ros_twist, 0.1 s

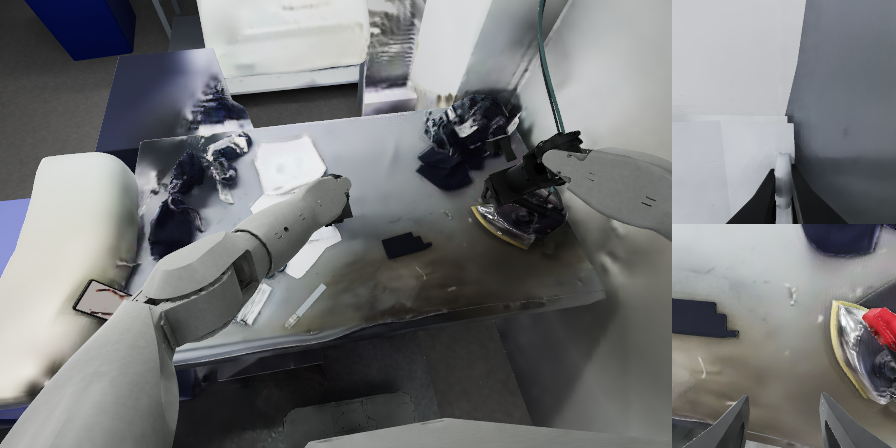R 546 -377 244, 29 6 -95, 24 -97 1, 44. L 656 -9 18, 17 2 -99, 9 -100 0, 9. Base. Head -8 61. Camera 170 50 886, 48 -7 -88, -14 -99 0

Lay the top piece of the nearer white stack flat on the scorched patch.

right_twist: {linear: {x: 0.000, y: 0.000, z: 0.000}, angular: {x: 0.00, y: 0.00, z: 0.00}}
right_gripper: {position: 0.045}
left_twist: {linear: {x: -0.005, y: -0.004, z: 0.008}, angular: {x: 0.00, y: 0.00, z: 0.00}}
left_gripper: {position: 0.000}
cmd_vel: {linear: {x: 0.000, y: 0.000}, angular: {z: 0.00}}
head: {pan: 0.00, tilt: 0.00}
